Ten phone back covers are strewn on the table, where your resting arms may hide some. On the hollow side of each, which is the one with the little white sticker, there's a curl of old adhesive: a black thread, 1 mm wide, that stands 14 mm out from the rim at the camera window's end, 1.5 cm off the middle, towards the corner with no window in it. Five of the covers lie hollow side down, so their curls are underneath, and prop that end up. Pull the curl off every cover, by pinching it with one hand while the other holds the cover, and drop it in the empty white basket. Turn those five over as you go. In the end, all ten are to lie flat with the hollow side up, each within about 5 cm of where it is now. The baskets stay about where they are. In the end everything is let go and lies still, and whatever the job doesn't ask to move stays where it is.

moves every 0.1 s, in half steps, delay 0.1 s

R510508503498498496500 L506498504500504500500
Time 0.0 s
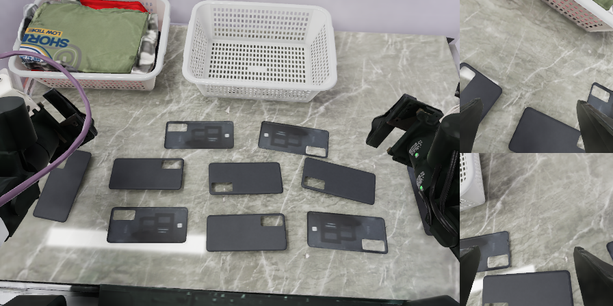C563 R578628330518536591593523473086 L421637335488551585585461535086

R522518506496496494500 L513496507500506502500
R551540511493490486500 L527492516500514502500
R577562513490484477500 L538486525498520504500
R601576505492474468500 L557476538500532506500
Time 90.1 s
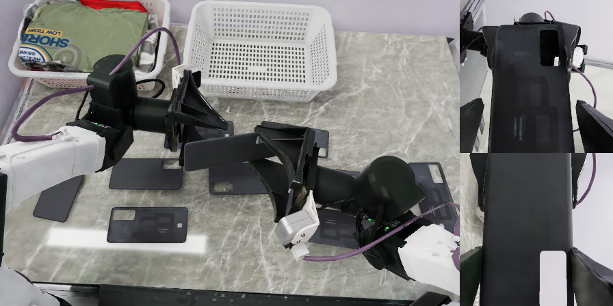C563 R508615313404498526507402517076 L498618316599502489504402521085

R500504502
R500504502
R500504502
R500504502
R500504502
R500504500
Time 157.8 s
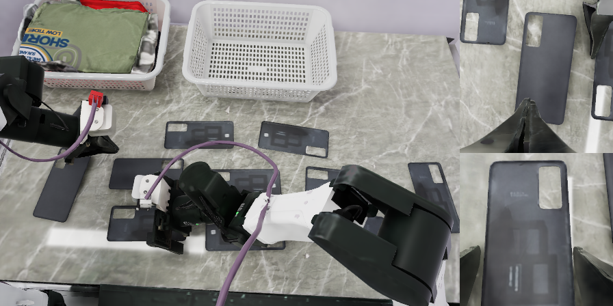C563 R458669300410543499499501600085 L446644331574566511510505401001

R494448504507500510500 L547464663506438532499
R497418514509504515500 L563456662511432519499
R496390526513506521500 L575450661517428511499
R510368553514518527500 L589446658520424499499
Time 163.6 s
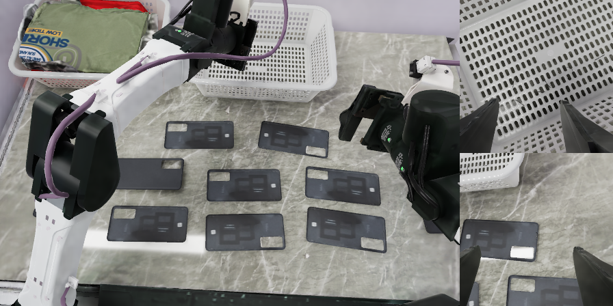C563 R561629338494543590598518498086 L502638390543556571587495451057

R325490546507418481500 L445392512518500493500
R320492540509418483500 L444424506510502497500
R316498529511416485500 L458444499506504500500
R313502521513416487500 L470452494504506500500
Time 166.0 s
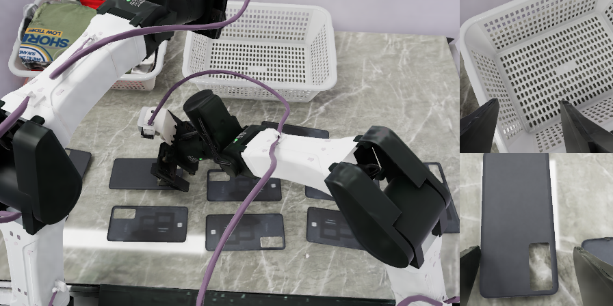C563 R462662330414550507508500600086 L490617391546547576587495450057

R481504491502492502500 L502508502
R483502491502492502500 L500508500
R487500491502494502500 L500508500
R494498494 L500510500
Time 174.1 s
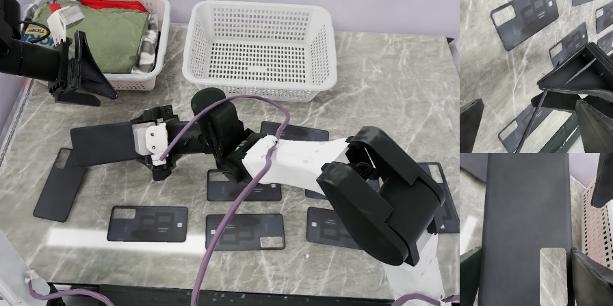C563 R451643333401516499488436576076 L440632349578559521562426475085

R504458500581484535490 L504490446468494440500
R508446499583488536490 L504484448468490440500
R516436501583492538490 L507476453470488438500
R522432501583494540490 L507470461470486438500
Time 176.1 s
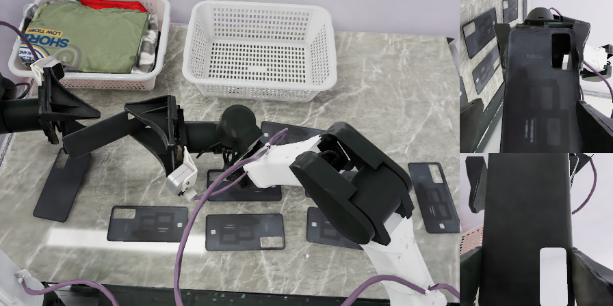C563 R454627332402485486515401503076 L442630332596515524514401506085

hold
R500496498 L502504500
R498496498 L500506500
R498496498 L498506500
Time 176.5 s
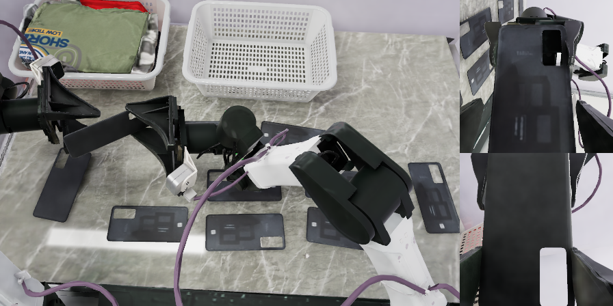C563 R454627332402485487515401504076 L443628331596514524513401506085

R498494498 L498506500
R500494498 L498506500
R500494498 L498506500
R500494500 L498506500
R500494498 L498506500
R500496500 L498504500
R500496498 L502504500
R500496498 L504504500498502502500
R500496498 L512504497498506502500
R500496500 L516504497500508502500
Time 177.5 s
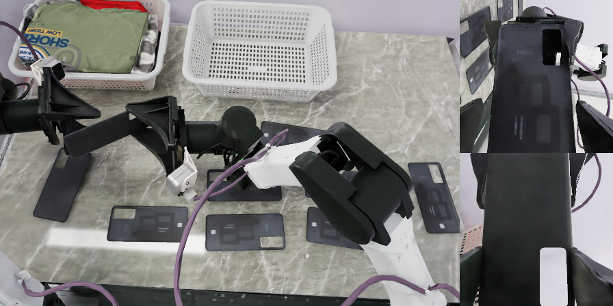C563 R454627332402485487515401504076 L443629331596514523513401507085

R500496500 L518504497500508502500
R500496500 L516504499502508502500
R500496498 L516504501502506502500
R500496500 L514504501502506504500
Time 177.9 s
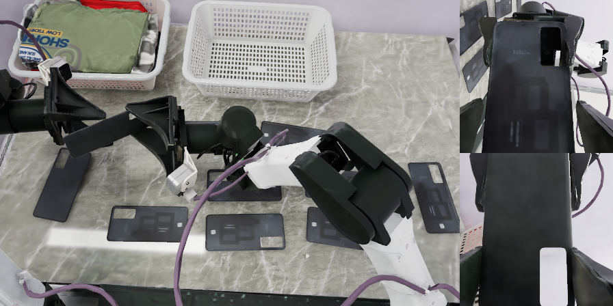C563 R454627332402485487515401504076 L446628330597514520513401508085

R500496500 L512504501502506504500
R500496500 L508506501502504504500
R500496498 L504506504
R500496498 L502506504
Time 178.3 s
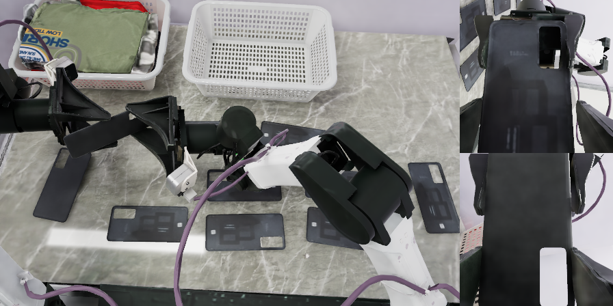C563 R454628332402485487515401504076 L448628330597514518513401508085

R500496498 L500506504
L500506504
L500506504
L500504504
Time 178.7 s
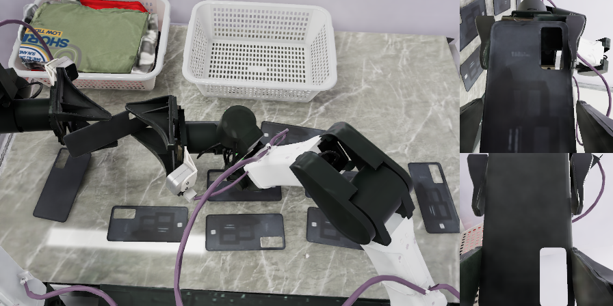C563 R454627332402485487515401504076 L448628330597514518513401508085

L500504502
hold
hold
hold
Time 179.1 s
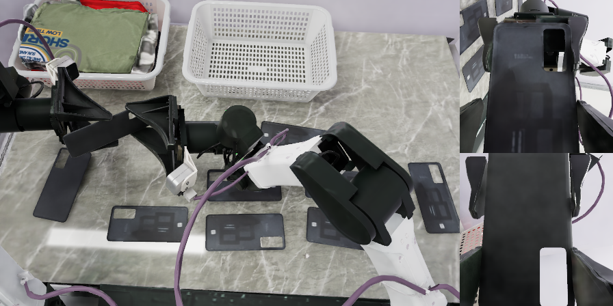C563 R454627332402485487515401504076 L448629330597515518514401507085

hold
hold
hold
L500498502502500500478
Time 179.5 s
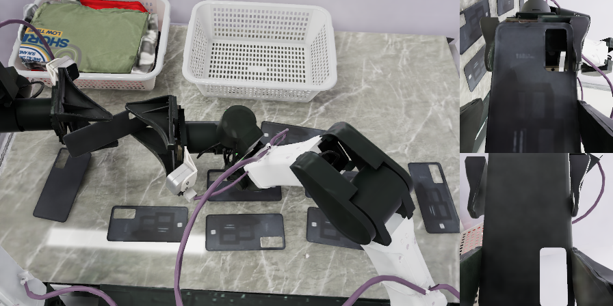C563 R454627332402485487515401504076 L448629330597515517514401507085

L500498502502500500478
L500498502502500500483
R500494500 L500500500502500500488
R500494500 L500500500502502500488
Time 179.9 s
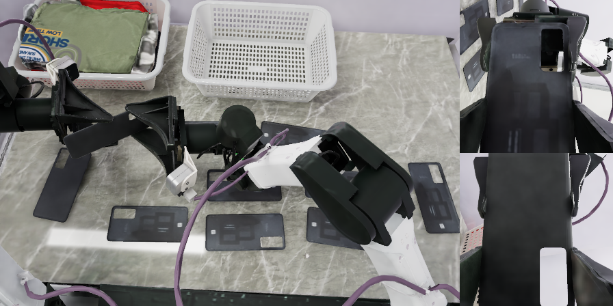C563 R454628332402486487514401505076 L448629330597515517514401507076

R500494500 L500500500502500500488
R500494500
R500494500
R500494500
R500496500
R500496502
R500496502
R500494502
R500496500
R500496500
R500494500
R500496500
R500494500
R500496500
R500496500
R500496502
R502496502
R500496502
R500496500
R500496500502500502514
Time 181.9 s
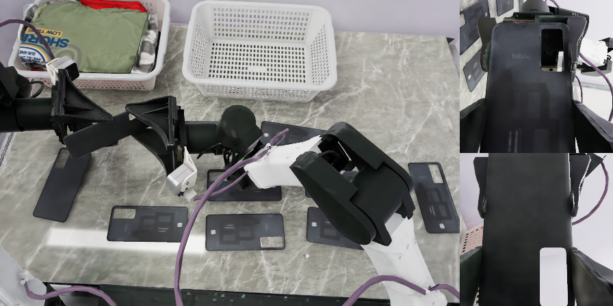C563 R454628332402486487514401504076 L448629330597515517514401507076

R500496500502500502511
R500496500502500502510
R498504502
R498506502
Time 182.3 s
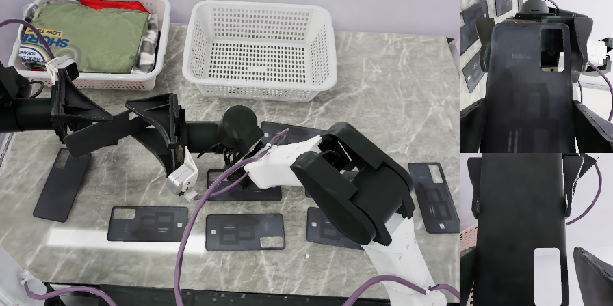C563 R454626332402484487516401502086 L448629330597514518514401506076

R498506502
R498506502
R498508498498498498500
R498508494498496498500
R496512476502484494500
R497516460503474492500
R498522434505458488500 L494504502502500502490
R498526412505446484500 L488506505506500504490
R498526412493448478500 L479514509519498509490
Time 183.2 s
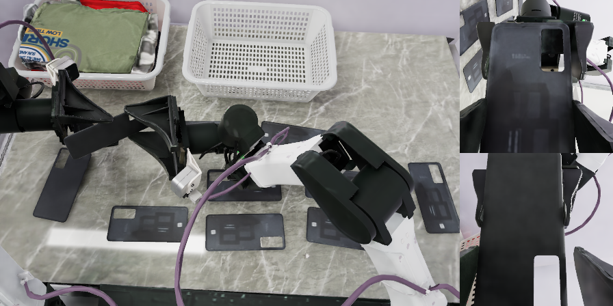C563 R454627328403486478514401501087 L448629330597515517514401505076

R498524418478456473500 L469522514529498512490
R494522440456474465500 L461532519545498517490
R489514459437486458500 L451538521556500520490
R488520473423500451500 L455542519564504526490
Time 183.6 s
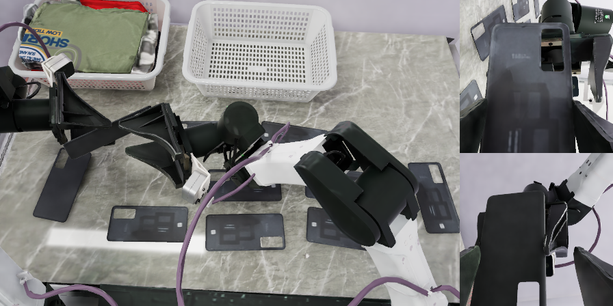C563 R454624320408490463509401505087 L445633331596519519521403489076

R489538487412508448500 L463542517568508527490
R494558500406518444500 L479540513570514527490
R497572510402524443500 L489536511572518529490
R503582514402528443500 L497526510574522529490
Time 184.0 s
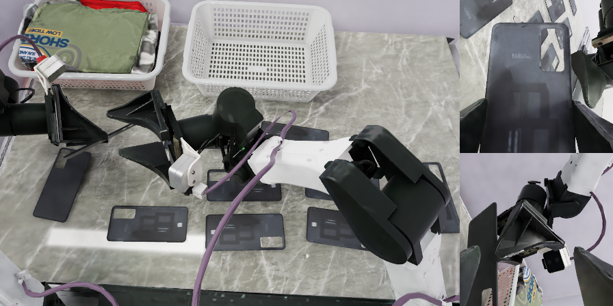C563 R452618320406492468498405531087 L440641333594525521532414459076

R509582513404530442500 L503520508574524529490
R517586513404534444500 L513518507574528527490
R523590512406536446500 L522518502572532527490
R531594512408538448500 L530520500572536525490
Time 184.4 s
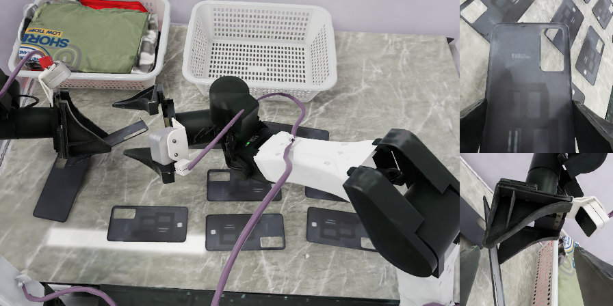C563 R453620325401499483490423563087 L440646334593532520536439430076

R539598509410538450500 L532518498570538525490
R547604507412540450500 L536518496570540523490
R554604504415542452500 L538520493570542521490
R564608502419546451500 L541524489567542519490
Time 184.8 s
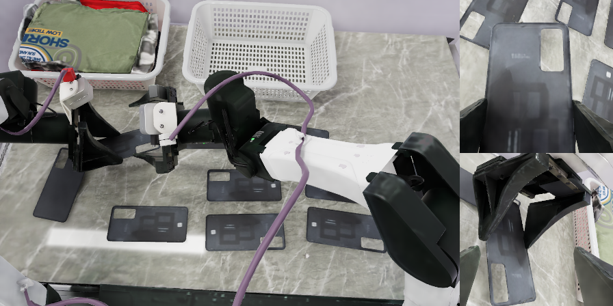C563 R456627330401513499493450586087 L445650333591539513526470408076

R570610499421546453500 L541526487567544517490
R572616493427544455500 L537534483557540514490
R575622489433540454500 L531538486549536511490
R567626485441530458500 L523548484526526506490
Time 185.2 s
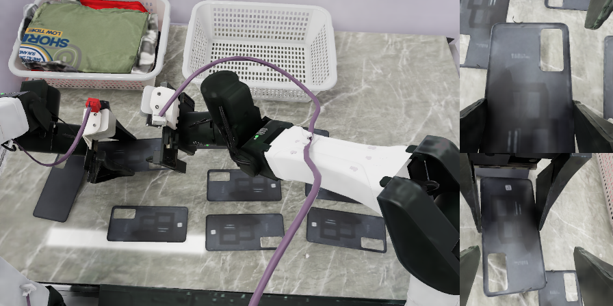C563 R462637332405530513506477597087 L452655330590544506506501400076

R561628480449522461500 L515556485508520503490
R549624477458514469500 L511562485490512499490
R540624473464508470500 L507572480476506498490
R534618472468504474500 L507560480474502496490
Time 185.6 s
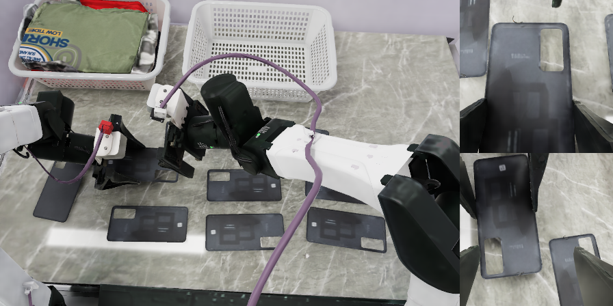C563 R467644333411541519516489598087 L454663329588547500496509400076

R532612470470502476500 L507544481478500496490
R532596470473500480500 L507526485482500495490
R530584470477500482500 L507518487484498495490
R530580470477500482500 L507512487486498495490
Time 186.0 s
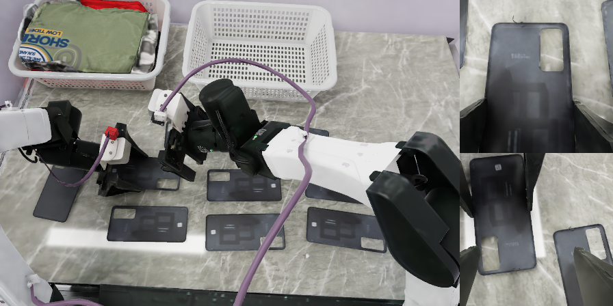C563 R467649333412545519517492598087 L454669327589546497495503400076

R530580470477500482500 L505512488486498497490
R530580470477500482500 L507512487486498497490
R528580470477498482500 L505512488486498497490
R528574472479498483500 L505512488486498497490
R523556478483498487500 L505512488488500497490
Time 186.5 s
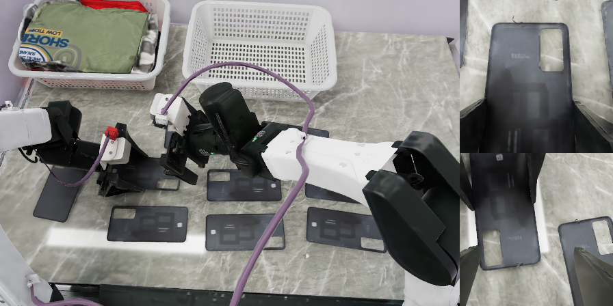C563 R469654332414549517517496598087 L454669327589546497495502400076

R513524485490498495500 L505510488488500497490
R500498494 L501510490492500501490
R494488496 L500508494
R494488498 L496508496498502506490
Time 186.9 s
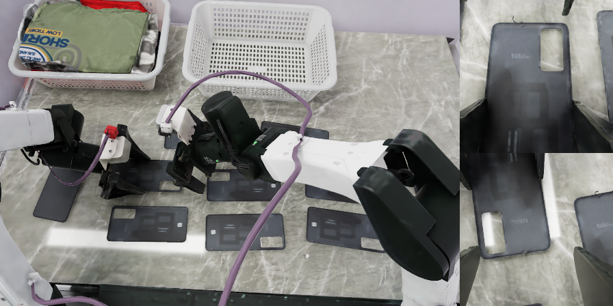C563 R472661329417554514517501598087 L455670326591542496496497400076

R494488500 L496506498
R494490502 L494506498
R496490502 L496506498
R496490504 L496504500
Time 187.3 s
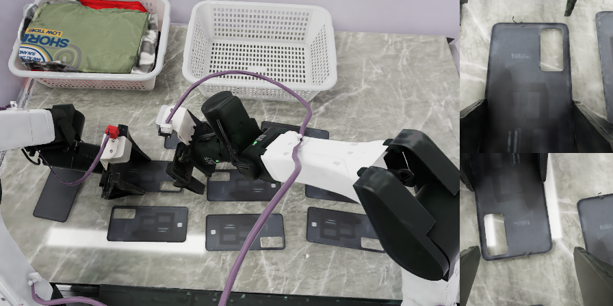C563 R472661329417554513516502599087 L455670326590542495496496400076

R496490504 L496504500
R496490504 L496504500
R496490504 L496504500
R496490504 L496504502
R496490504 L496504502
R496492504 L496504502
R496492502 L496504502
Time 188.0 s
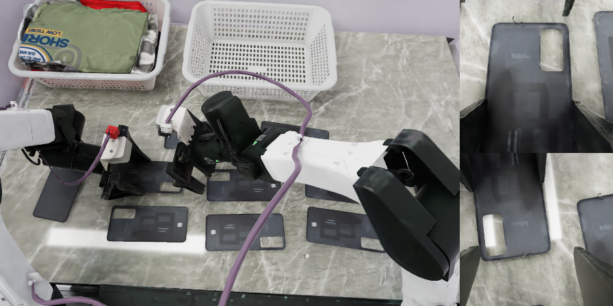C563 R471660329417554513516502599087 L455670325590543495496496400076

R498492502 L496504502
R498494502 L496504502
R498494502 L496504502
R498494502 L496504502
R498496502 L496504502
R498496502 L496504502
R498496502 L496504502
R498496502 L496504502
R498496502 L496504502
R498496500 L496504502
R498496500 L496504502
R498496500 L496504502
R500500502 L496504502
R500506502 L496504502
R500514500498500500460 L496504502
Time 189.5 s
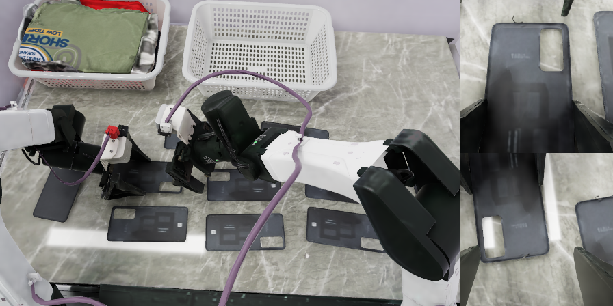C563 R471660329416553513516501599087 L455670325590543495496496400076

R500522500498500500460 L496504502
R502530498496500500460 L496504502
R502536498494500498476 L496504502
R504546494494500498480 L496504502
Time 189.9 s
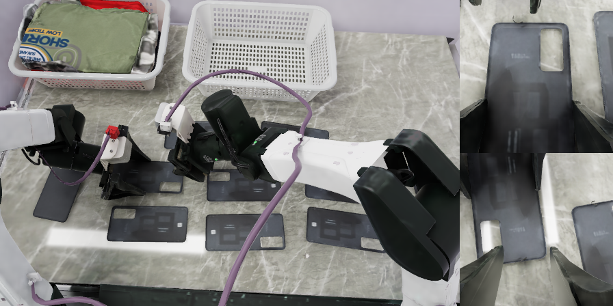C563 R470659330415551514516500599039 L455670325590543495496496400076

R507556491492500497491 L496504502
R507556491490498495500 L496504502
R511562487489498493500 L496504502
R513562485487498493500 L496504502
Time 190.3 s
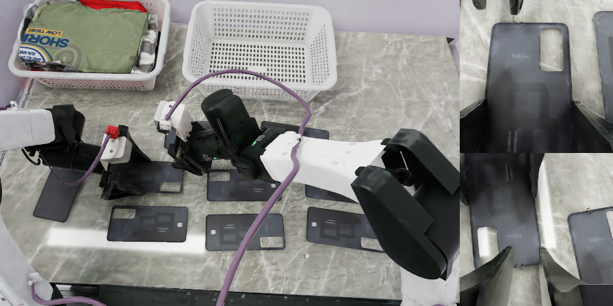C563 R469658331414549515516499599025 L455670325590543495496496400076

R513558487489500493500 L496504502
R513556487489500493500 L496504502
R515556487489500493500 L496504502
R515558487489500491500 L496504502
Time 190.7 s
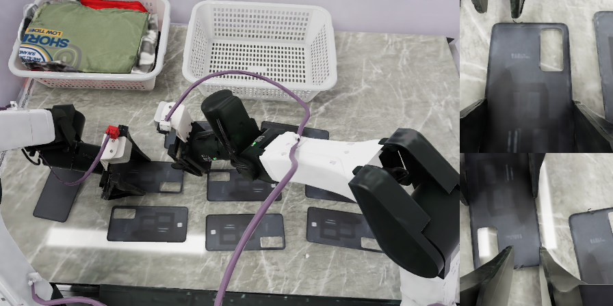C563 R469659331414549515516499599025 L455670325590543495496496400076

R515558485487500491500 L496504502
R515556485487500491500 L496504502
R513540487492500495500 L496504502
R508516493 L496504502
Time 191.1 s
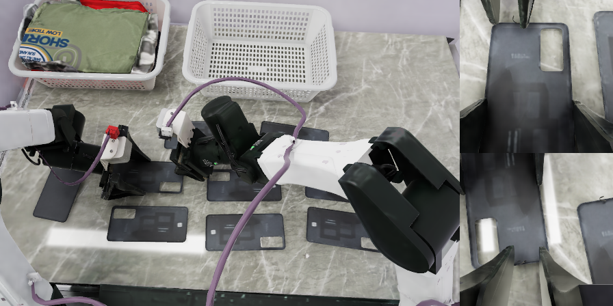C563 R470665330416552512516502599025 L455670325590543495496496400076

L496504502
R496490504 L496504502
R496490504 L496504502
R496490504 L496504502
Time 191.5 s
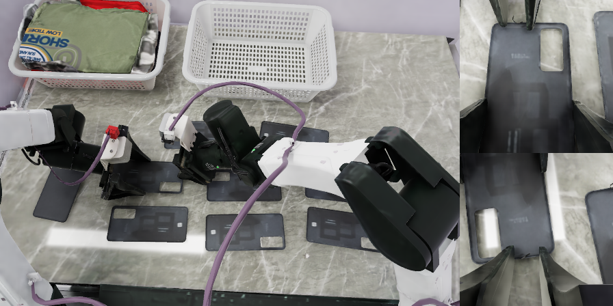C563 R471667329416553512516504599025 L455670325590543495496496400076

R498492502 L496504502
R498492502 L496504502
R498492502 L496504502
R498494502 L496504502
R498494502 L496504502
R498494502 L496504502
R498494502 L496504502
R498494502 L496504502
R498494502 L496504502
R498494502 L496504502
R498494502 L496504502
R498494502500500500476 L496504502
R498494502500500500476 L496504502
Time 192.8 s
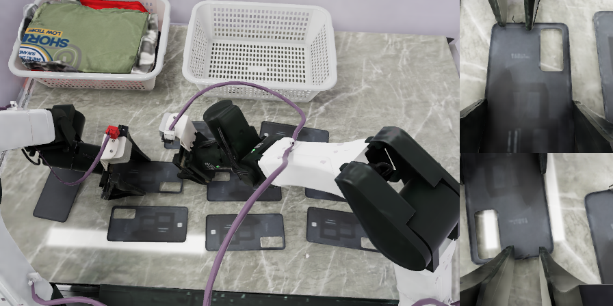C563 R471667329416553512516504599020 L455670325590543495496496400076

R498494502500500500485 L496504502
R498494502 L496504502
R498494502 L496504502
R498494502 L496504502
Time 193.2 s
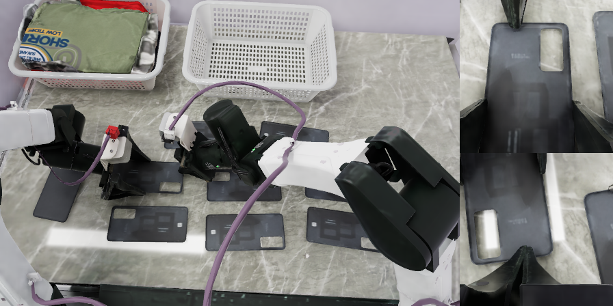C563 R471667329416553512516504599002 L455670325590543495496496400076

R498494502 L496504502
R498492502 L496504502
R496482504504500504499 L496504502
R494472506504500506499 L496504502
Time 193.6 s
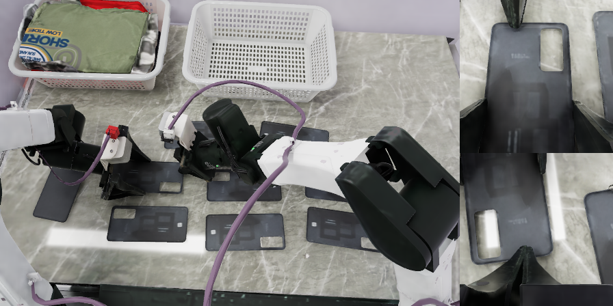C563 R471667329416553511516504599002 L455670325590543495496496400076

R489452511509498507499 L496504502
R485432513511498511499 L496504502
R483414519513498513499 L496504502
R479396521517498519499 L496504502
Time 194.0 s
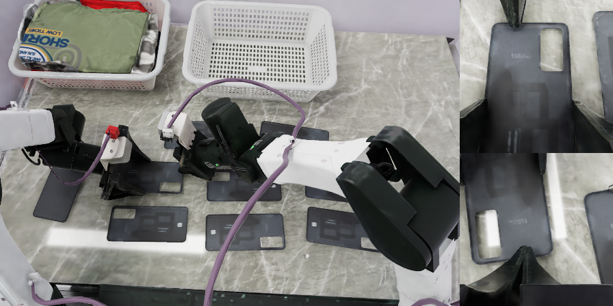C563 R471666329416554511516505599002 L455670325590543495496496400076

R486394531517498519499 L496504502
R502422530511498511499 L496504502
R514462527504498504499 L496504502
R522488523 L496504502
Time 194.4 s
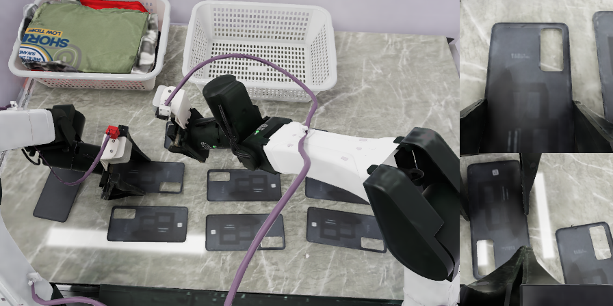C563 R468649335411544515516498599002 L455670325590543495496496400076

R521500513 L496504502
R519504507 L496504502
R512504503 L496504502
R512506503 L496504502
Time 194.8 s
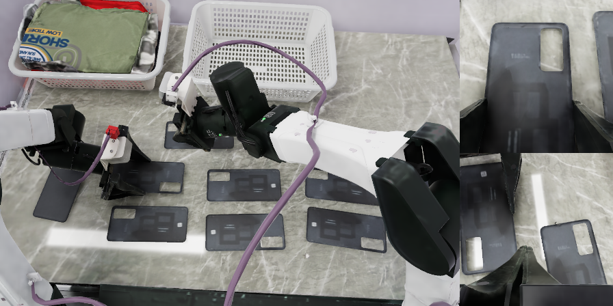C563 R471647339411544516517498599002 L455670325590543495496496400076

R512506505 L496504502
R515506507 L496504502
R512508505 L496504502
R510510501 L496504502
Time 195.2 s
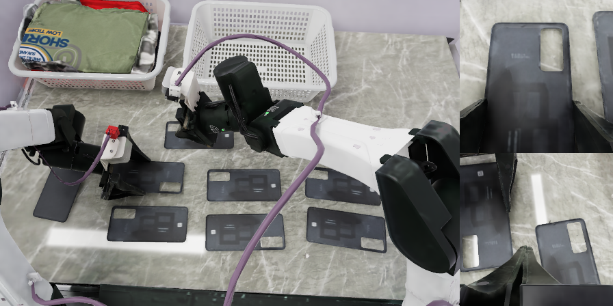C563 R472646340411543516516498599002 L455670325590543495496496400076

R506514496 L496504502
R504516494 L496504502
R504514494 L496504502
R502514496 L496504502
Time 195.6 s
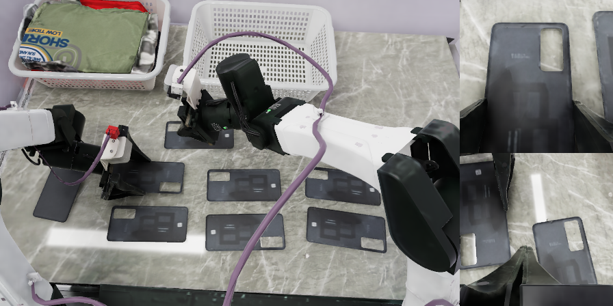C563 R473646341411544515516498599002 L455670325590543495496496400076

R502512496 L496504502
R502512496 L496504502
R502510498 L496504502
R500508498 L496504502
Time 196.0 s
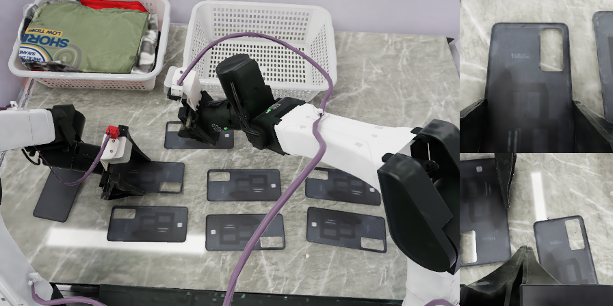C563 R473646341412544515515497599002 L455670325590543495496496400076

R500508498 L496504502
R500508498 L496504502
R500508498 L496504502
R500508500 L496504502
R500506500 L496504502
R500508498 L496504502
R500508498 L496504502
R500506498 L496504502
R500506498 L496504502
R503498510500504500499 L496504502
R505490522500508502499 L496504502
R518468555500520504499 L496504502502502502514
R528444586502532504499 L496504502502502502511
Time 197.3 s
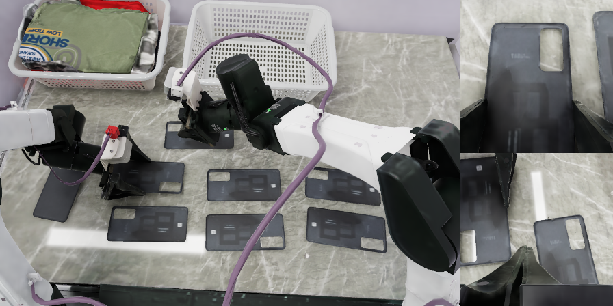C563 R473646341412545515515497599002 L455670325590543495496496400076

R548422623502548506499 L496504502502502502509
R566412642500560504499 L498504502
R586424645494568502499 L498498504504500502500
R600442642490574501499 L497490508508500501500
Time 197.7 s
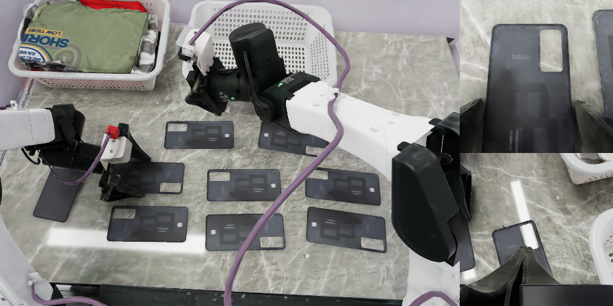C563 R479634358414540533533495594002 L455670325590543494496496400084

R617464634484578499499 L497470514516500503500
R629480628482580497499 L495450520524500502500
R643494621480582495499 L490422529534498504500
R654502614482582495499 L490398537542494501500
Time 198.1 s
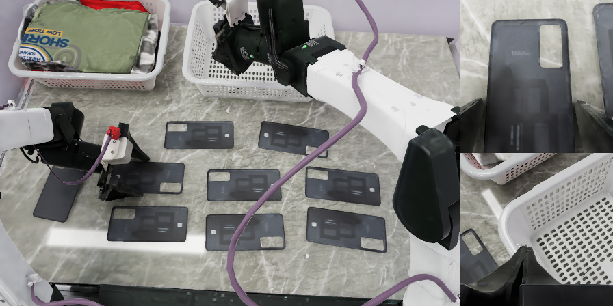C563 R495627378429541557562498578002 L454669326587548494494499400084

R659514601482580495499 L481382543544480497500
R663522593482578495499 L471380548542470495500
R640540581480568493499 L449398548532452496500
R617554572477558492499 L429414553524438496500
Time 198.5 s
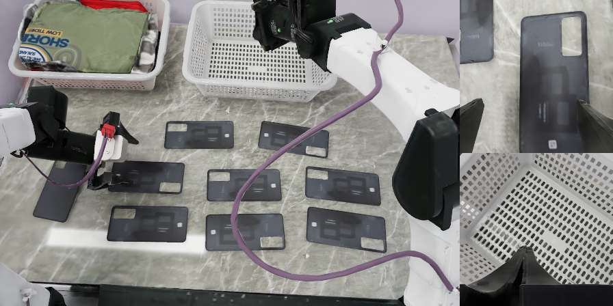C563 R517629393454548574585501552002 L449659330582557509498519402084

R576576557475542490499 L419430550520426493500
R545594543471530488499 L415432550517422489500
R526590524471520488499 L417436544519420483500
R519580511475514490499 L417436540519420479500
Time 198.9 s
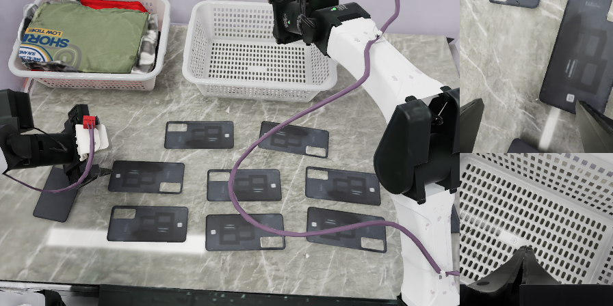C563 R527640404469558575593502536002 L435655335568562539530526408084

R516548499483512493540 L422442529520422473500
R514518497490510495540 L425444521522424468500
R512492501498510496540 L429448513526426466500
R511482507502508498520 L432448509528428464500
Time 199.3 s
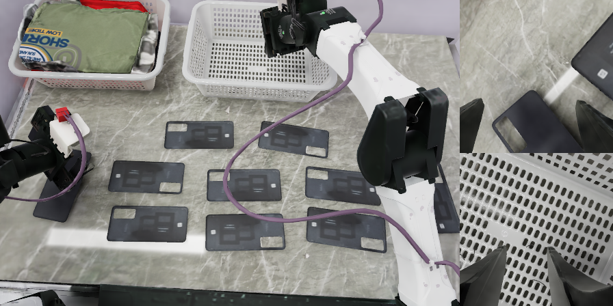C563 R528650404472567569594503535041 L420655335548559565565526429084

R512486503502508498516 L438452500529430462500
R512488503502508498508 L444452498531434460500
R512470501508508499500 L456464495529444460500
R512452497512508501500 L466472496525452462500
